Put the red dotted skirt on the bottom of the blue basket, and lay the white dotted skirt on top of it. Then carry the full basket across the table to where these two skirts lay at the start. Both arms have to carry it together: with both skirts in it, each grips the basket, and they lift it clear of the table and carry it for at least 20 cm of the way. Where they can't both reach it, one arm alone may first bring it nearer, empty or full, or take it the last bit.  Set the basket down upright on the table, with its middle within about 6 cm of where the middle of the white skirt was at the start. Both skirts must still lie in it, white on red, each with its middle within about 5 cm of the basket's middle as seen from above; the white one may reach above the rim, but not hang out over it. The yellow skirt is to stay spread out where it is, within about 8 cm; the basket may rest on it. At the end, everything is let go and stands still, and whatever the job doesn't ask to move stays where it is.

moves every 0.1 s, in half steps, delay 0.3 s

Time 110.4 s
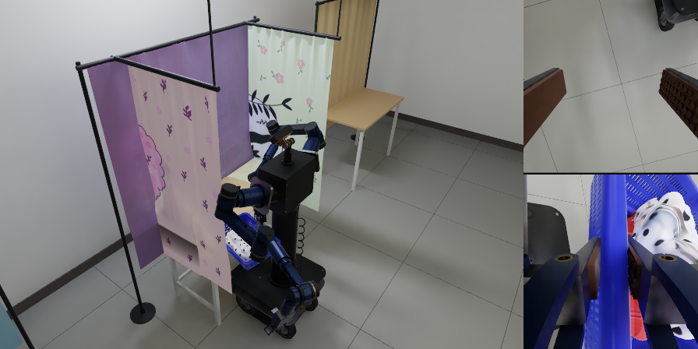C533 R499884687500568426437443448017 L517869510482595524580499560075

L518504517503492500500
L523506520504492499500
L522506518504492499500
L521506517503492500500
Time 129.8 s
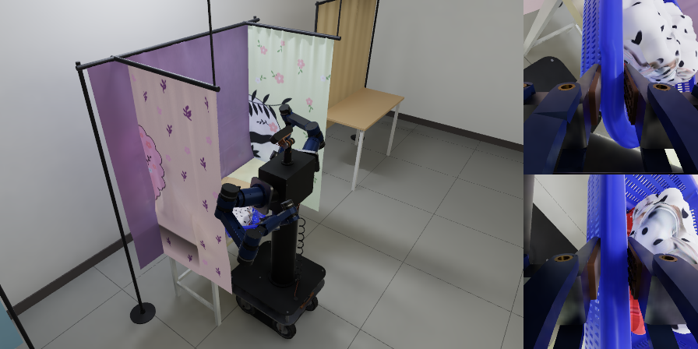C533 R500871718456567440418442496017 L494868679444563554491431571017

R506502511500504500490 L497500515500506500490
R506500511500506500490 L497500512
R506500511 L499500511500504500490
R505500509503504500490 L499500508
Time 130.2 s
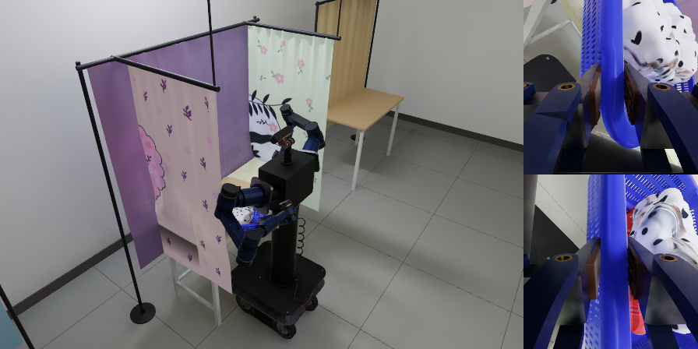C533 R501871721453567442418442499017 L493868682446563557494430571017

R503500508 L499500508500504500490
R504500505500502500490 L499500508
R503500508 L498500507500504500490
R503500508 L498500507
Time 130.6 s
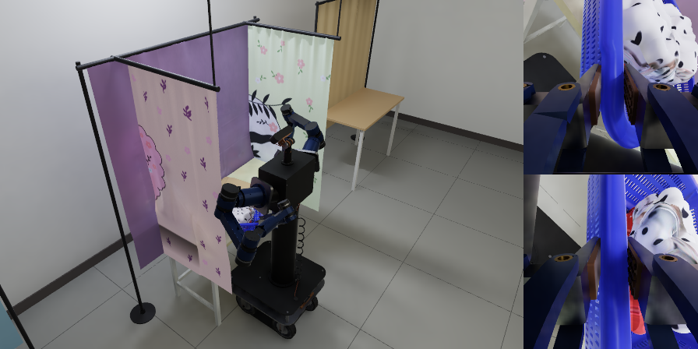C533 R503871723452567444418443502017 L493868684448563558496430571017

R502500506501502502490 L498500507
R502502506 L499500506498504501490
R501500504 L499500506
R500500500 L500500500500500500490
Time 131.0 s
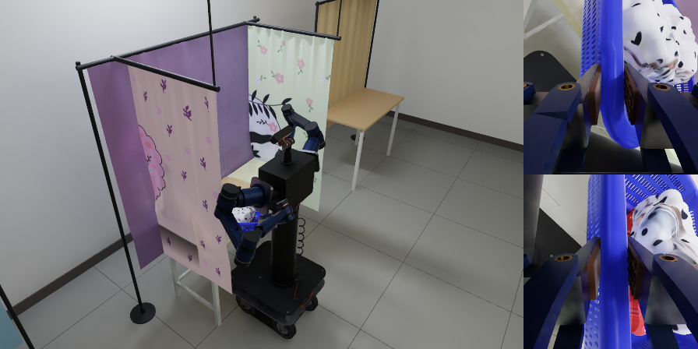C533 R504871724451567444418443504018 L493868685450563560497430571017

R500500500 L500500500
L496500498
L498500494
L496498488
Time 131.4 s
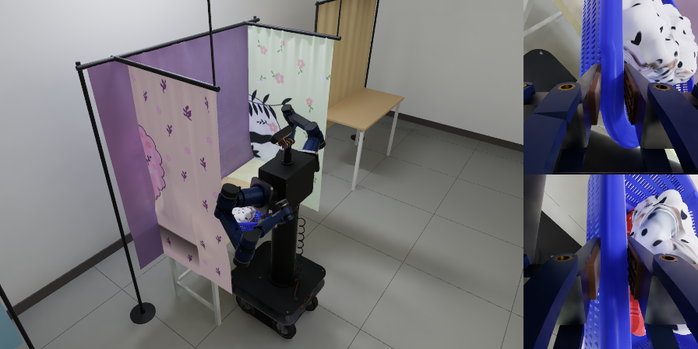C533 R504870724451567444418444505018 L494868685451563560497430571017

L499498488
L501500494
hold
hold
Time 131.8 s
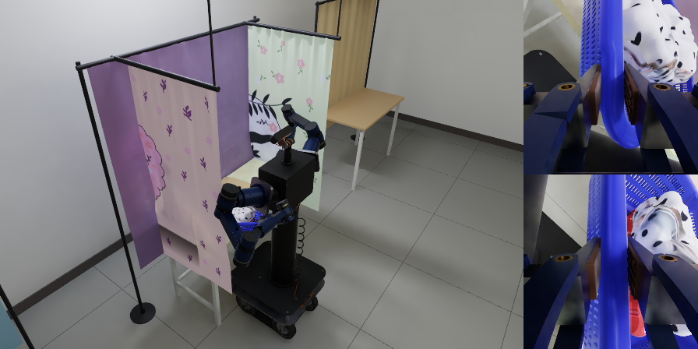C533 R505870723451567444418443504017 L494868685451562561498429571017

R498502504500502500490 L498500501
R499502506 L496500505500500500490
R501502507 L496500505
R499500506 L498500504500502500490
R499500506 L497500502
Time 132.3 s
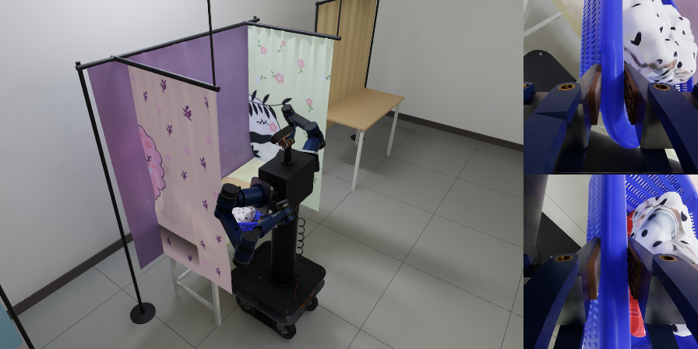C533 R505870723451567444418443504017 L494868685451562561498429571017

R499502506503502500490 L497500502
R499502506 L498500504500502503490
L498500504
R499500506 L498500504
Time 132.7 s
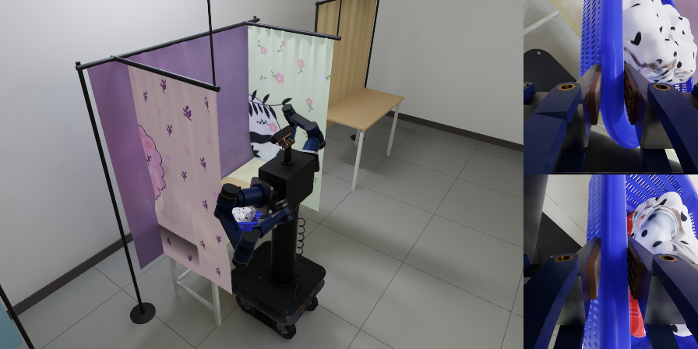C533 R505870724451567444418443505017 L494868686452562562498429571017

R499500506 L498500504
R501502504500502500490 L498500504
L495500504
R500500503 L498500504500502500490
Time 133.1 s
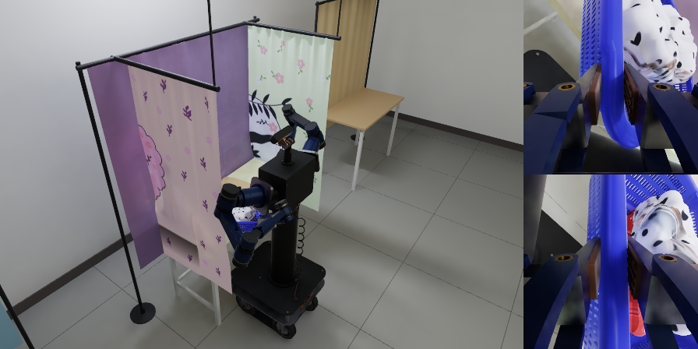C533 R505870725450567445418443505017 L493868686452562562499429571017

R499500506 L498500504
R499502506 L498500504
hold
hold
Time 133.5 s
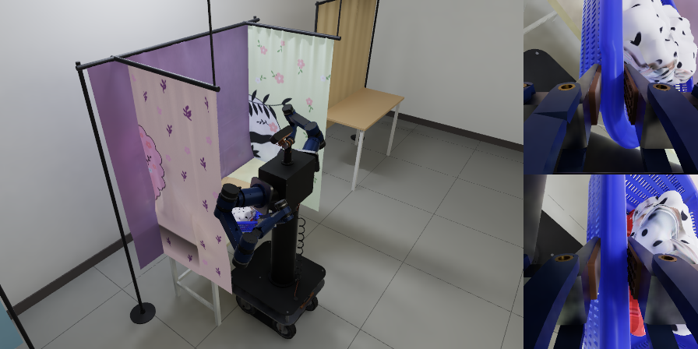C533 R505870726450567445418443506017 L493868687452562562499429571017

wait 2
L497500500500502503539
L497500500500502503539
L500500500498502501534
L500498500498502501515
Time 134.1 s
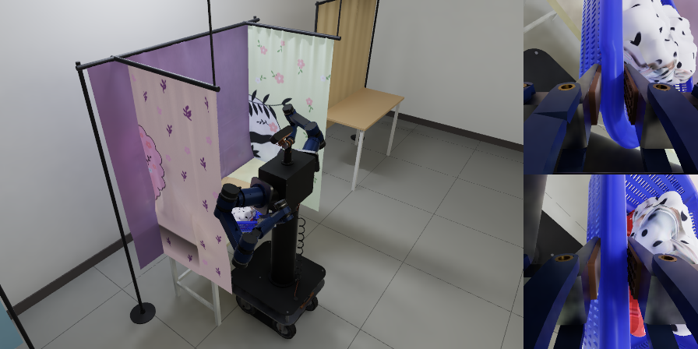C533 R505870726450567445418444506017 L493868687452562562499429570018

hold
hold
hold
hold
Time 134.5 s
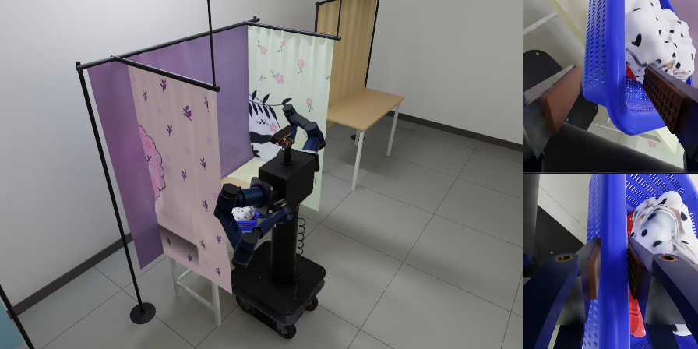C533 R504871727449568447418444508017 L493868687452562562499429571054

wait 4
L502498496503500498500
L512488483511504494500
L522476470515510491500
L530472464517514489500
L530472467516514488500
L522480476510510490500
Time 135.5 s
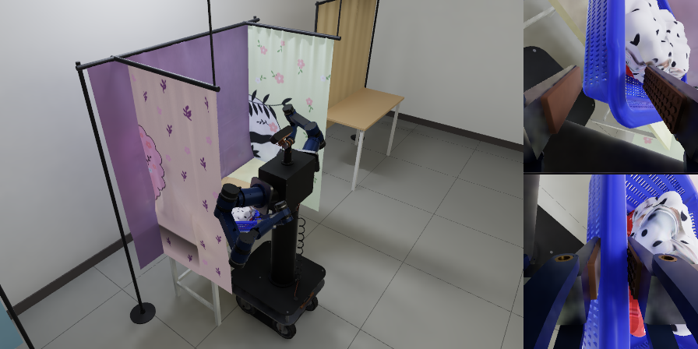C533 R504871727449568447418444507017 L494866684455560566499426567054

L509494488504504495500
hold
hold
hold
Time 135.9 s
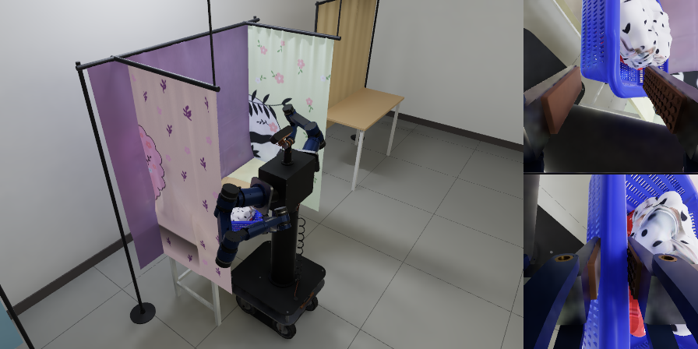C533 R504871727449568447418444507017 L499861679465557574498420560054

hold
R495500509503506500490
R481504535506518498490
R464504568509532498490
R451498594510544500490
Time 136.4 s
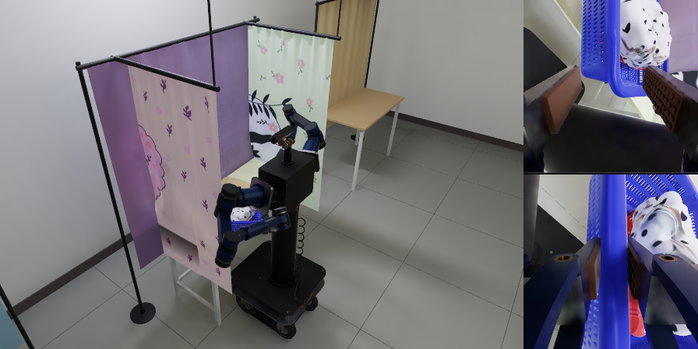C533 R503871728448568448418444508017 L499861679465557575498420560054

R445486608510552503490
R446472613506554508490
R451462604503548510490
R464464584500540510490
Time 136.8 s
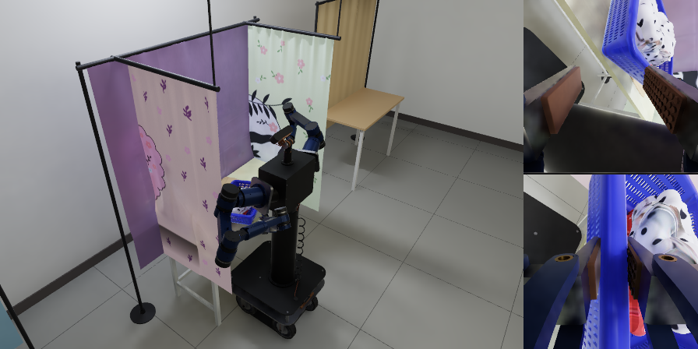C533 R497872741440571464420444523017 L499861679465557575498420560054

R478474553500524510490
R492488516501508504490
hold
hold
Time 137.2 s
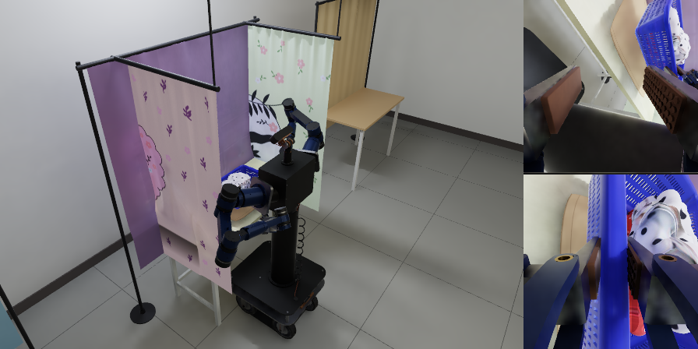C533 R487865764426567492439438550017 L499861679465557575498420560054

hold
hold
R495506514499508498490
R483520546499526493490
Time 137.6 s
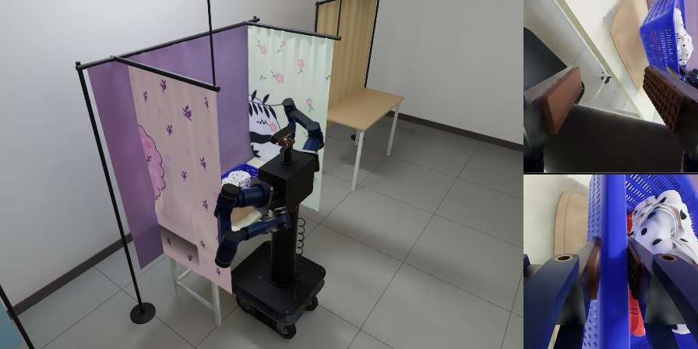C533 R486864765425566494440438551017 L499861679465557575498420560054

R474532584499550488490
R475534608501568489490
R487528617503578490490
R503512609506582495490
R518494595512578499490
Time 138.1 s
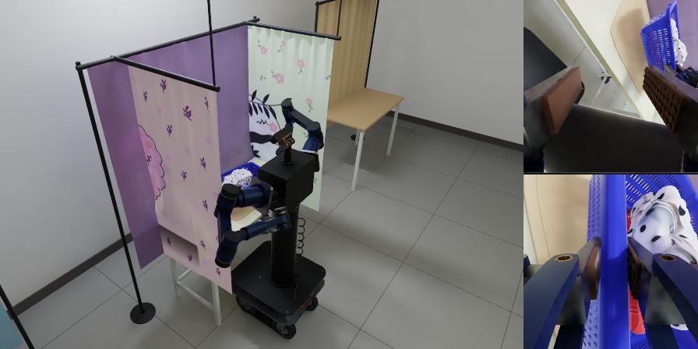C533 R483869779431571514453441566017 L499861679465557575498420560054

R528482569512566503490
R528476546512552503490
R520482522508530501490
R505492506504510502490
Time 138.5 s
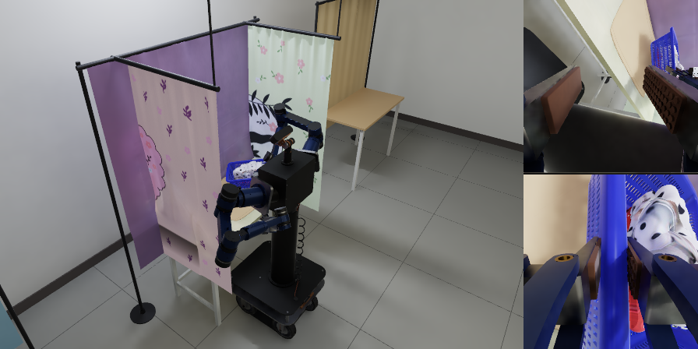C533 R484871800450571550492439579017 L499861679465557575498420560054

hold
hold
hold
hold
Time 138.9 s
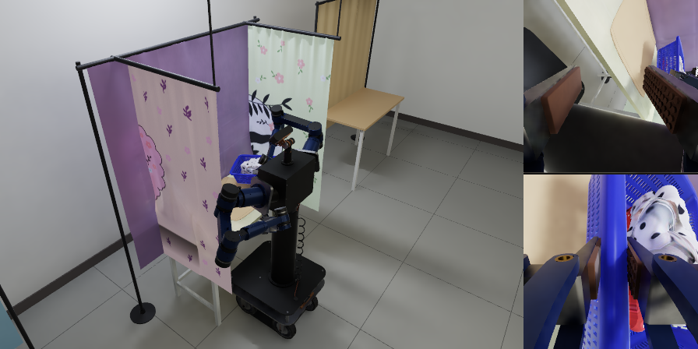C533 R488867807463566565512434574017 L499861679465557575498420560054

R489510534498514504490
R466534620496546511490
R465550699499568518490
R490540683504556515490
R505518588504526505490
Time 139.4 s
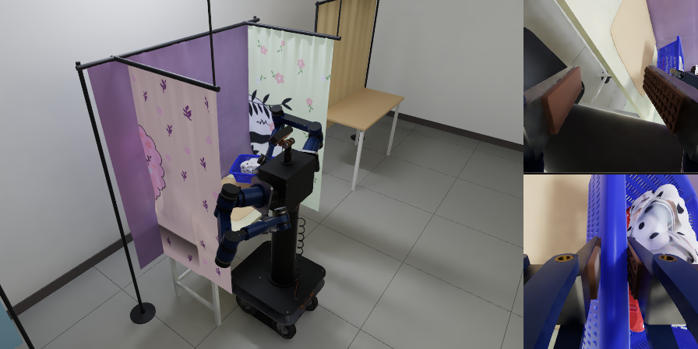C533 R486869813467566567521436574017 L499861679465557575498420560054

R502504519
hold
hold
hold
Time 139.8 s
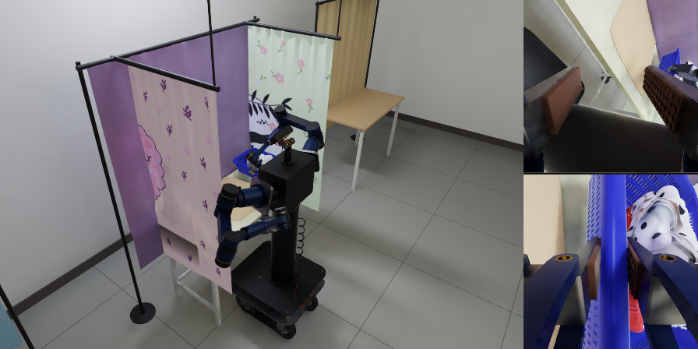C533 R483875841485563576547437562017 L499861679465557575498420560054

hold
R497522510
R495562532
R498572537
R503538520
R504508505
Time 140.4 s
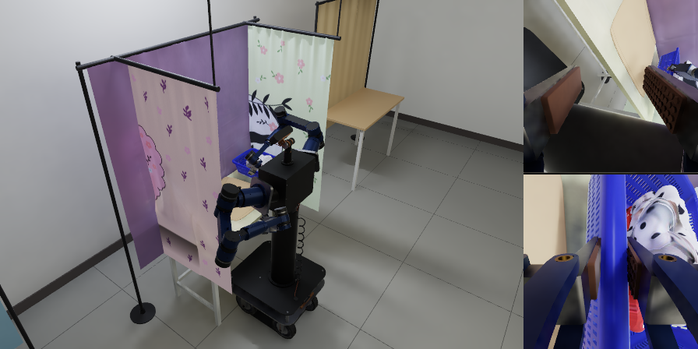C533 R482879842484563576547437562017 L499861679465557575498420560054

hold
hold
hold
R500502500498500501533
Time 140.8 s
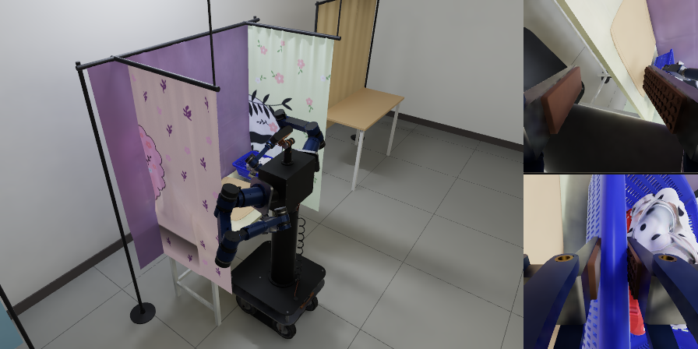C533 R482885846484563576546437562017 L499861679465557575498420560054

R500502500498500501533
R500502500500500500529
R500500500500500500510
hold
hold
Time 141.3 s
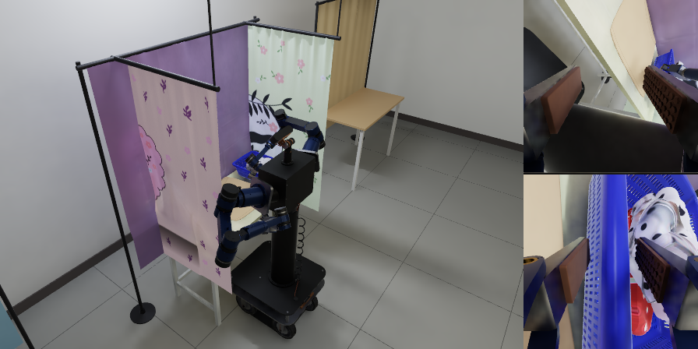C533 R482885846484563576546437562044 L499861679465557575498420560054

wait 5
R503476468
R514430413
R518420405
R506456452
R499488488
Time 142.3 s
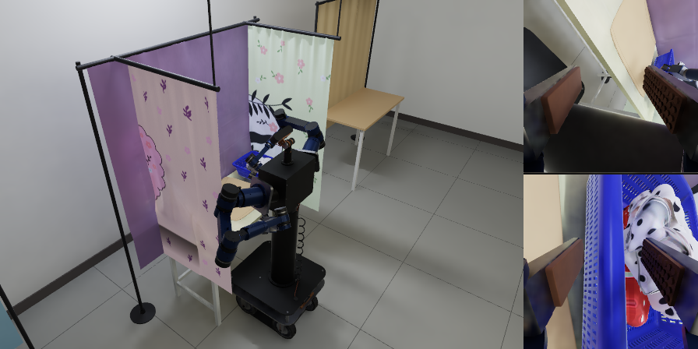C533 R484881842485563576547437561049 L499861679465557575498420560054

hold
hold
hold
hold
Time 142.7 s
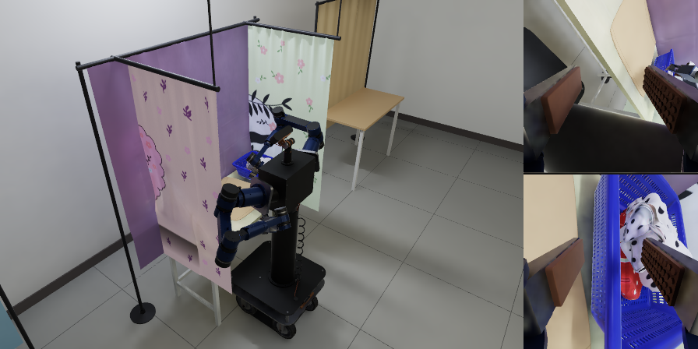C533 R485873832484563576546437562049 L499861679465557575498420560054

hold
hold
hold
hold
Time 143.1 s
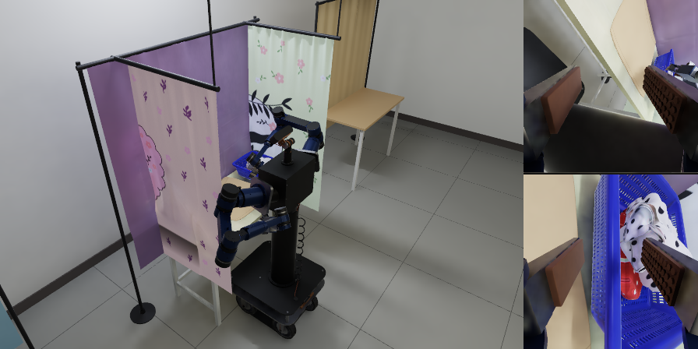C533 R485873832484563576546437562049 L499861679465557575498420560054

hold
hold
hold
hold
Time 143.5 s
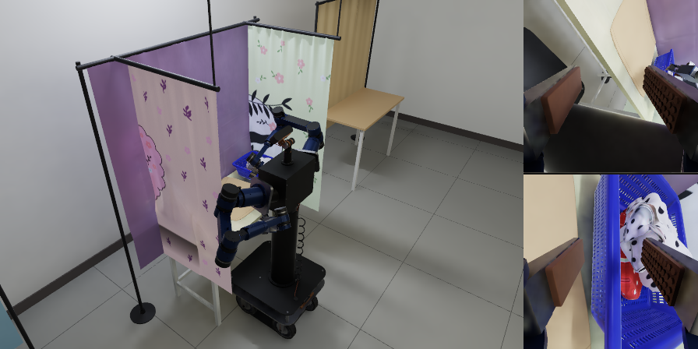C533 R485873832484563576546437562049 L499861679465557575498420560054

hold
hold
hold
hold
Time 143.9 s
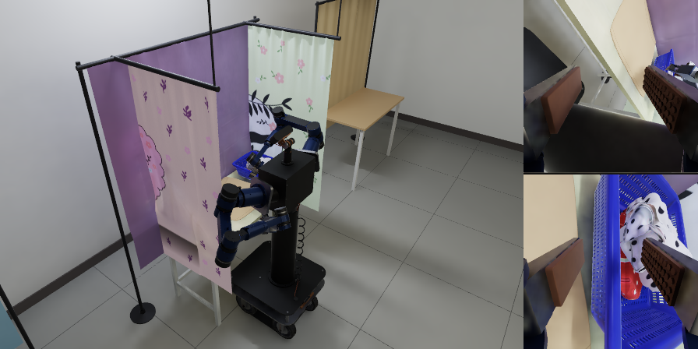C533 R485873832484563576546437562049 L499861679465557575498420560054

done
